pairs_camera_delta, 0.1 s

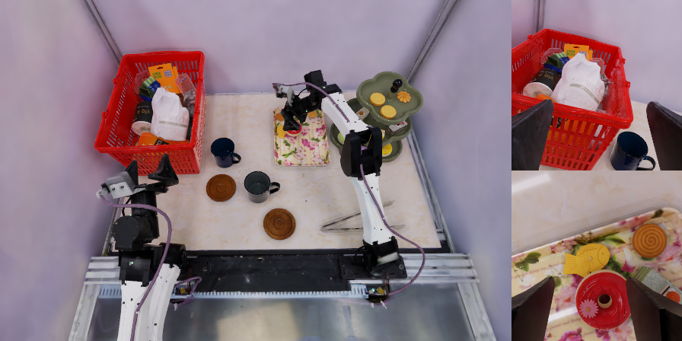R 123 -195 1109, -68 15 72, 31 -83 47, 67. L -275 -24 723, -17 -97 19, 96 -21 -21, 86. Camera 954, -4 -49 -87

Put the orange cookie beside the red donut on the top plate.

R: position x=-18 y=+5 z=+28 rotation rx=+1.4 ry=-0.5 rz=+1.4 grip=+1 | L: position x=+0 y=+0 z=+0
